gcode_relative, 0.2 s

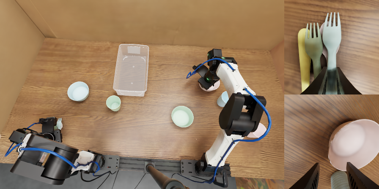R 434 -293 85, 12 -16 -98, 64 -74 20, 43. L 120 486 26, 35 8 -93, 21 -98 -1, 14. Camera 29 50 862, 38 1 -92, 6 -100 1

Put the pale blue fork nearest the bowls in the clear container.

T1 G91 G1 X0.0 Y0.0 Z0.0 A0.0 B0.0 C0.0 S42.5
T2 G91 G1 X20.4 Y-23.3 Z28.9 A-0.2 B0.6 C-5.6 S0.0
